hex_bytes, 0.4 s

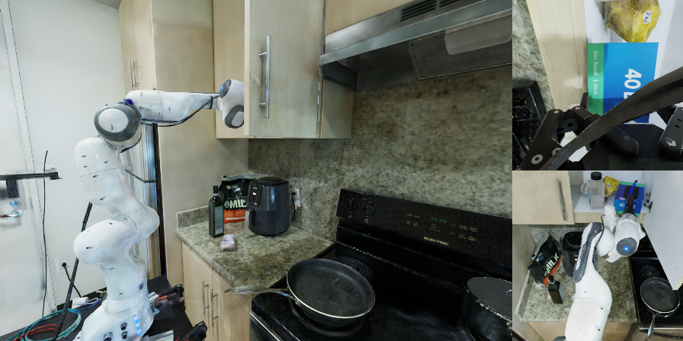R 170 -121 948, 83 18 53, 16 -98 7, 88. Camera 576, 0 15 99, 100 -1 0

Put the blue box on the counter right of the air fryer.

7F585383267A7FD801000
